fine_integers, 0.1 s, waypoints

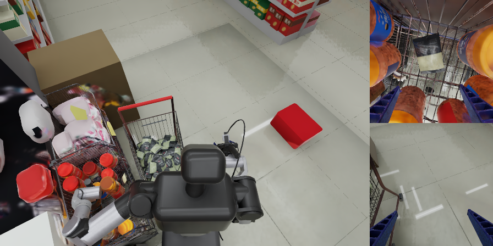R 434 -231 211, 79 10 -60, 13 -99 1, 103. L 6 571 131, -20 16 -97, 73 69 -4, 89. Camera -167 39 1485, 51 -1 -86, -1 -100 0
43374,-23147,21137,-27642,-1853,-13768,10340,595,57128,13136,-11460,-26477,-1008,8948

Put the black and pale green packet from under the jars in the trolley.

43374,-23147,21137,-27642,-1853,-13768,10340,303,57310,7191,-11472,-26492,-1006,8852
